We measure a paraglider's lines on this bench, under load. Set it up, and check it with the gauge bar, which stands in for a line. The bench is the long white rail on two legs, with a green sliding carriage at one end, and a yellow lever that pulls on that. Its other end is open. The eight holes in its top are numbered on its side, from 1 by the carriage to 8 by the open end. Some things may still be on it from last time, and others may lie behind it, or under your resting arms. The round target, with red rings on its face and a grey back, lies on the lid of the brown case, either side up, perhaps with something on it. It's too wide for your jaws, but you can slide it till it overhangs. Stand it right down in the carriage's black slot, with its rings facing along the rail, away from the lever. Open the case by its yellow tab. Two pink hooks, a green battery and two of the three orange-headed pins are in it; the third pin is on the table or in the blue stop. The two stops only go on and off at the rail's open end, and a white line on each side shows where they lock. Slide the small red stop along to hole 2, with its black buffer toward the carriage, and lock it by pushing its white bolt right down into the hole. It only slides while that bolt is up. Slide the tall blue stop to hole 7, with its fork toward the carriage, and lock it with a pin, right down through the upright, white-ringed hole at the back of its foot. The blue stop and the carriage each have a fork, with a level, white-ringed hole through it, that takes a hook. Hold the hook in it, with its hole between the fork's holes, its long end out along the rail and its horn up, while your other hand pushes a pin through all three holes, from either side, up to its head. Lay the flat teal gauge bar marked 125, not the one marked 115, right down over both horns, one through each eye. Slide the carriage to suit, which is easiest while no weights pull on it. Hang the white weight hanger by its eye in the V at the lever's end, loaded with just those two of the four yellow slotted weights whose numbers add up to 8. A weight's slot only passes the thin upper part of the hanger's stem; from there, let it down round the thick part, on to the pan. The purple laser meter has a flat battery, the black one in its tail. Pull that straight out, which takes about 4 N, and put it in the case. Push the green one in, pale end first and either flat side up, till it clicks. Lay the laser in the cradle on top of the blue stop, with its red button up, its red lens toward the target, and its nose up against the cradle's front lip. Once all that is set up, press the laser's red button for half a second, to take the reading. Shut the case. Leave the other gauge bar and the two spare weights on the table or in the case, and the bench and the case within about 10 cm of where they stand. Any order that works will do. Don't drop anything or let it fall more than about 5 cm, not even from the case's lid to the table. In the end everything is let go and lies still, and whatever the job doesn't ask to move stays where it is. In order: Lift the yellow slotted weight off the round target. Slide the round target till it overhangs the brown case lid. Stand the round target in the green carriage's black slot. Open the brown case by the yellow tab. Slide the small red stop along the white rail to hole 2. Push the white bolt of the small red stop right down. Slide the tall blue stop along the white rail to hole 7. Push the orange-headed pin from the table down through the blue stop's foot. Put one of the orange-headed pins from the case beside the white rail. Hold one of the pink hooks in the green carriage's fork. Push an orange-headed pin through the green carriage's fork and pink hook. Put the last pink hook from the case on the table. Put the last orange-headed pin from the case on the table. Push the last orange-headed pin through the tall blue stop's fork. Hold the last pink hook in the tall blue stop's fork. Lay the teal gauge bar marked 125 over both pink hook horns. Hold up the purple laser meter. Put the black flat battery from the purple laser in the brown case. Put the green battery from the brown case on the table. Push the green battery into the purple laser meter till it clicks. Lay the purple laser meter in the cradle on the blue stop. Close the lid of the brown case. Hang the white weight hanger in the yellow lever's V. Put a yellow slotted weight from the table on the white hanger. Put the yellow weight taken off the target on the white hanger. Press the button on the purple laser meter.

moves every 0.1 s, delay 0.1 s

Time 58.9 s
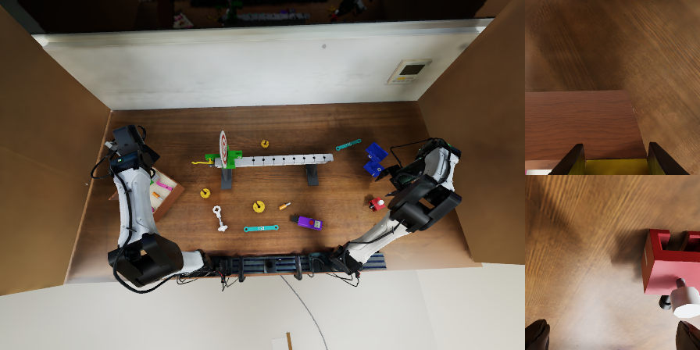C570 R615710311465593485542501409065 L384674329450579536558499582033

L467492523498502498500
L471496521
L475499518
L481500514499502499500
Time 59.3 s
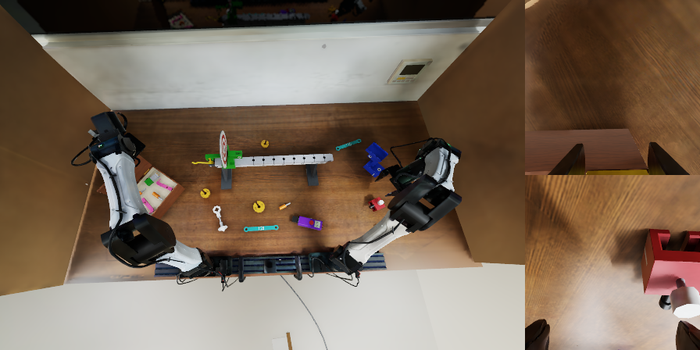C570 R615710311465593485542501409065 L374671336451580535558499582033

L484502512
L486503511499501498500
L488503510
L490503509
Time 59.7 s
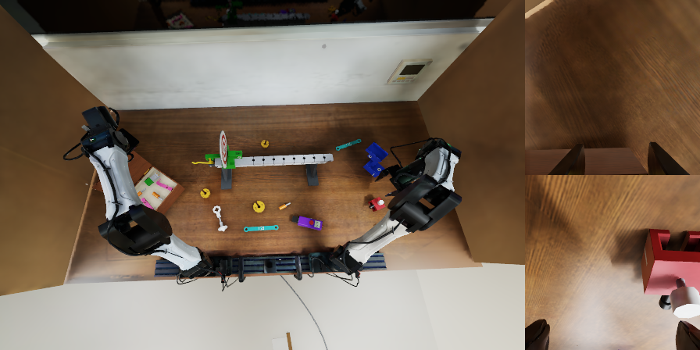C570 R615710311465593485542501409065 L370671339453581534558499581033

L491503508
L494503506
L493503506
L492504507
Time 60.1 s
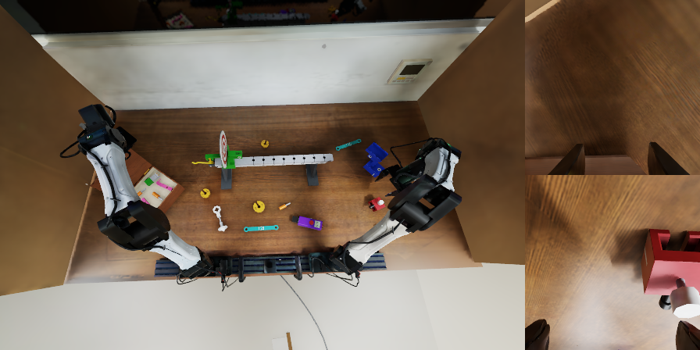C570 R615710311465593485542501409065 L368671340453581534558500581033

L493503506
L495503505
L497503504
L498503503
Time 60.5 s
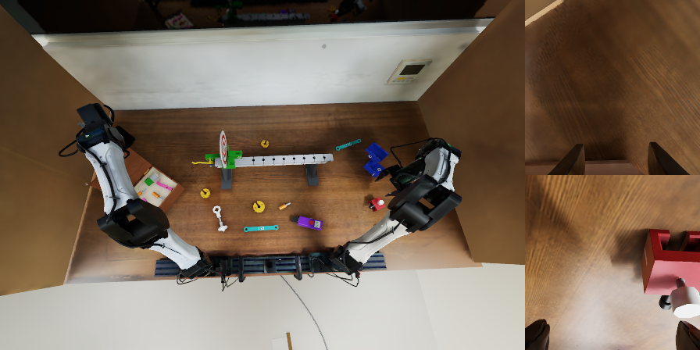C570 R615710311465593485542501409065 L367672342453581534558500581033

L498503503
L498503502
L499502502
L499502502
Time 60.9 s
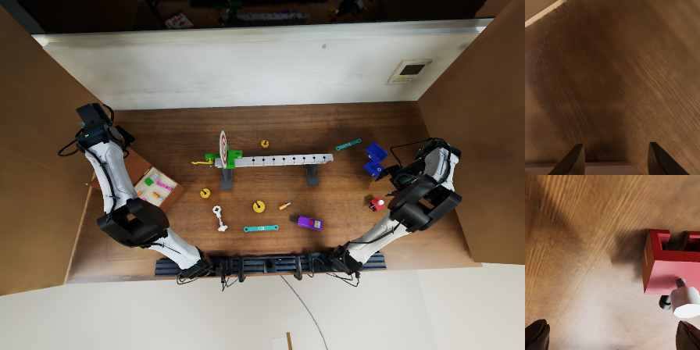C570 R615710311465593485542501409065 L366672342453581534558500581033

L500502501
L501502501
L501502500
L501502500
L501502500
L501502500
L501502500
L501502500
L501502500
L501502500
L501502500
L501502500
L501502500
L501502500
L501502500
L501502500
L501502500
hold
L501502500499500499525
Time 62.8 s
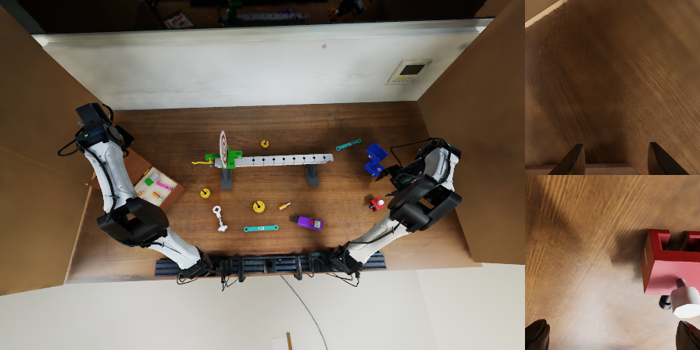C570 R615710311465593485542501409065 L366672342453581534558500581033

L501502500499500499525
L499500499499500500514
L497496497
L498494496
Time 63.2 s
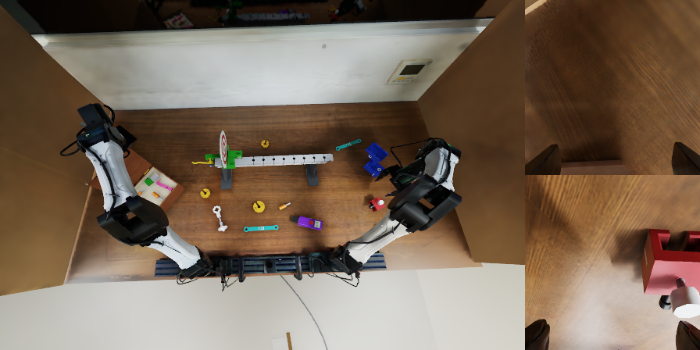C570 R615710311465593485542501409065 L367674343456582535560498580057

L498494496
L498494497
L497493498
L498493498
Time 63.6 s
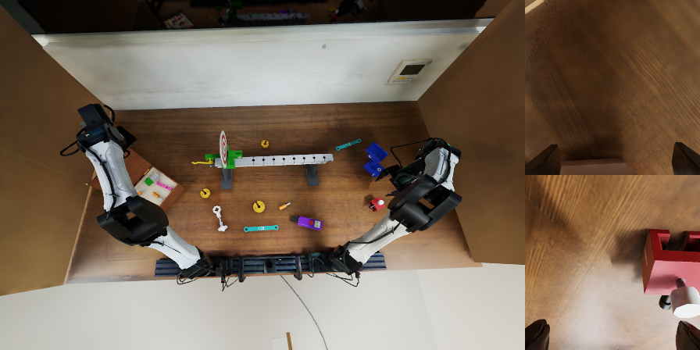C570 R615710311465593485542501409065 L367674343456583535560498580057

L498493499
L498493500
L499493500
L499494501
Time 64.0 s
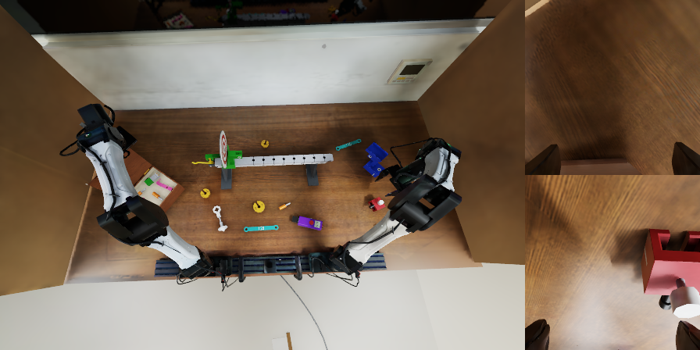C570 R615710311465593485542501409065 L366674342455583534559500581057

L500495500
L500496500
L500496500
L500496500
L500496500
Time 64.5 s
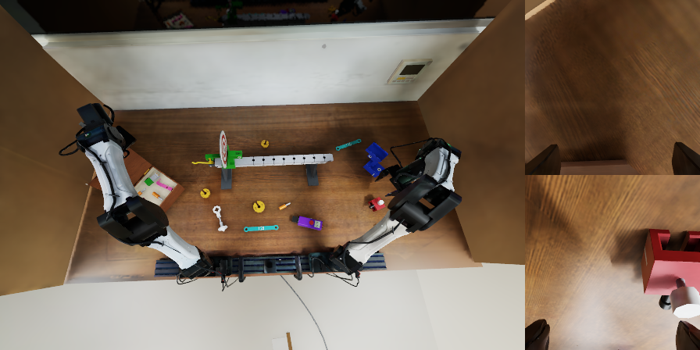C570 R615710311465593485542501409065 L366673342454582534559499581057

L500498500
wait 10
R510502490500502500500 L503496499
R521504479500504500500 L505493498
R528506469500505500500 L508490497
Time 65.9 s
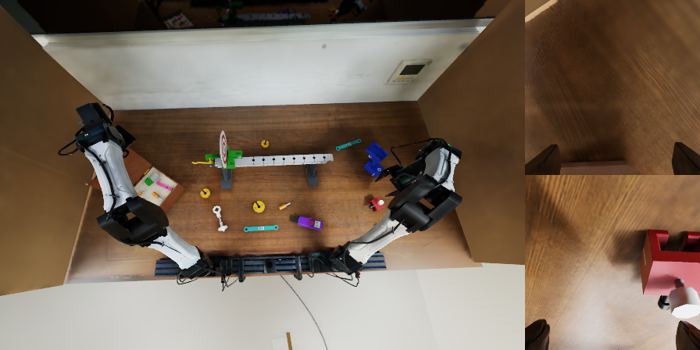C570 R617710309464592486540502408065 L367672342454582534559499581057

R522505475500504500500 L506492498
R509514483 L512492488500500499500
R499523490 L520493477499500498500
R494520492 L521497477498500497500
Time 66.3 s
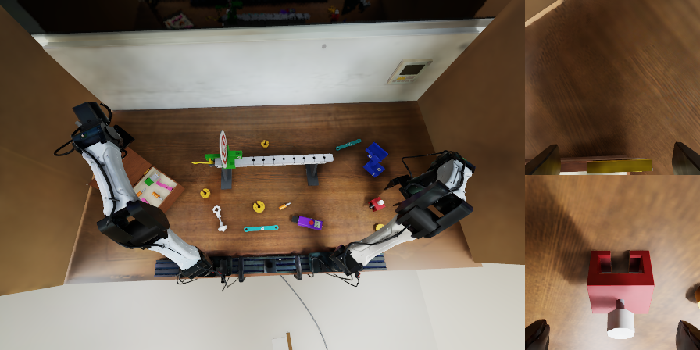C570 R623716302464592488535501406065 L369667338454581535559499581057

R496508494 L520511473496499495495
R499499498 L519528471494499493495
R501497500 L520539468493499492500
R501497500 L520537468494500492492
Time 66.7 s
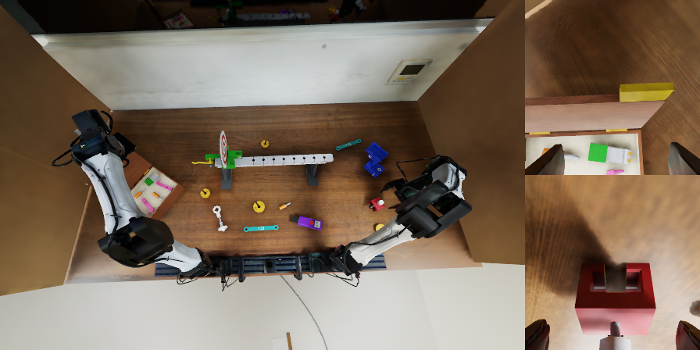C570 R621718301462592487536501407065 L374667330455583533559500581053

R501497500 L520533467496500492492
R501497500 L518531466496500492500
R501497500 L517531468496500492494
R501496500 L516530472496500493494
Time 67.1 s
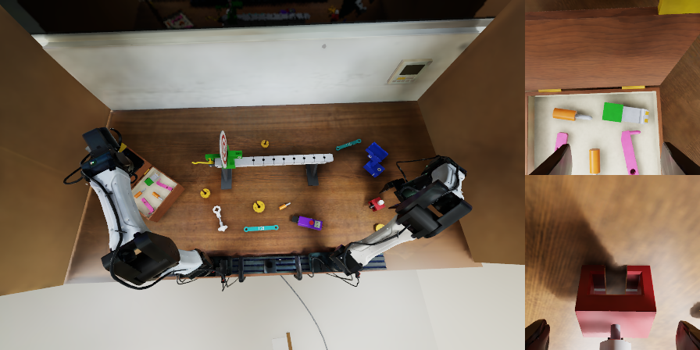C570 R621719301462592487536501407065 L381674317459586530558499581043

R501496500 L515529477496501493500
R501496501 L512526481496501494500
R501496501 L510524484496501494500
R501498501 L508522487496501495500
